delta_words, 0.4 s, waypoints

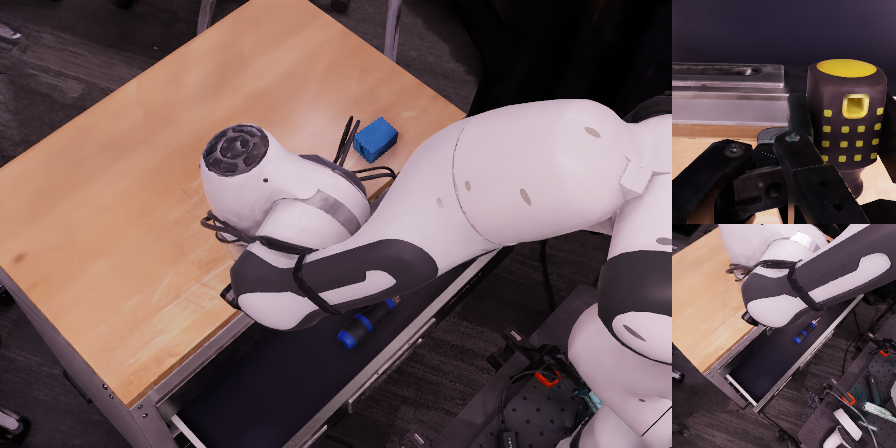R -87 1017 519, 3 100 4, -69 5 -72, 29. Camera 1088, 0 85 53, 100 0 0

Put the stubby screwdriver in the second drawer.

R right 36 down 57 near 47 tipnear 2 cw 1 tipleft 2 close 28
